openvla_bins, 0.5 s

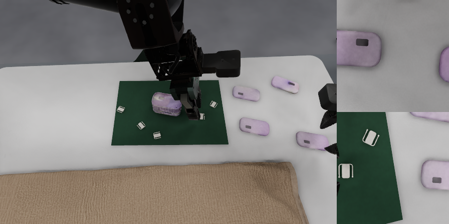R 87 -4 592, 33 48 81, -15 87 -46, 30. L 436 73 556, 0 47 88, 16 -87 46, 59. Camera 559, -1 -47 -88

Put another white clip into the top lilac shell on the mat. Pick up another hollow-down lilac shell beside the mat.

138 134 134 128 128 128 79 128 134 136 128 131 134 161
